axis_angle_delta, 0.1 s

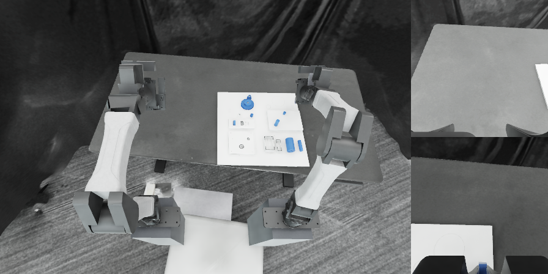R 485 -340 65, 72 -1 -70, 1 -100 2, 9. L 342 248 229, 75 -1 -66, -2 -100 -1, 74. Camera -131 50 871, 47 1 -88, 1 -100 -1

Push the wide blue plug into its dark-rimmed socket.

right position: -0.9 1.9 3.9; rotation: -0.23 -0.97 -0.12 4.2; gripper: 0.0
left rotation: 0.13 0.98 0.16 0.1; gripper: 7.4
